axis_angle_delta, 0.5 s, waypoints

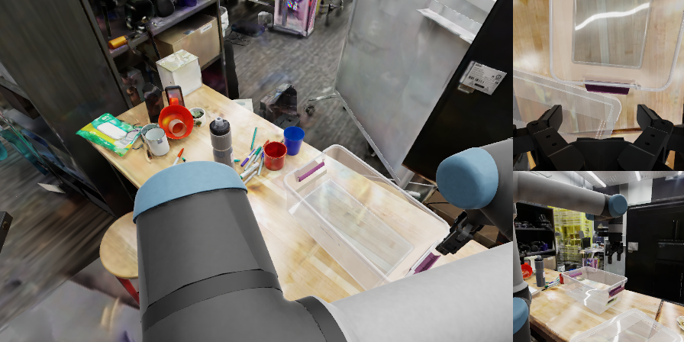R 472 -140 298, 0 0 -100, 99 -11 0, 85. Camera -1 -1 848, 49 41 -77, 64 -77 0

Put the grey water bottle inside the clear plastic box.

position: 8.4 17.3 0.8; rotation: 0.01 -0.01 1.00 21.9; gripper: 8.5
